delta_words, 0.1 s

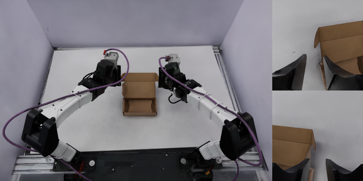R 130 793 545, -17 59 79, 98 12 13, 31. L -110 783 555, 25 57 79, 97 -14 -20, 33. Camera 969, -1 85 52, 100 1 0

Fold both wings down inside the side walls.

R left 1 up 4 away 2 tipaway 0 open 1 L down 3 near 1 tipaway 0 close 1
